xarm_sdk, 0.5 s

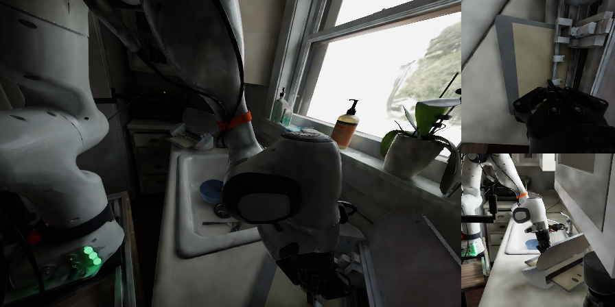R 380 -420 61, 13 -28 -95, 36 -88 31, 0. Camera 120 -421 441, 56 71 -42, 81 -58 11
arm.set_servo_cartesian([379.6, -420.2, 61.4, 161.8, -0.7, 22.5])
arm.set_gripper_position(1)

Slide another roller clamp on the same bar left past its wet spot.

arm.set_servo_cartesian([383.9, -425.3, 56.3, 162.5, 0.1, 20.9])
arm.set_gripper_position(7)
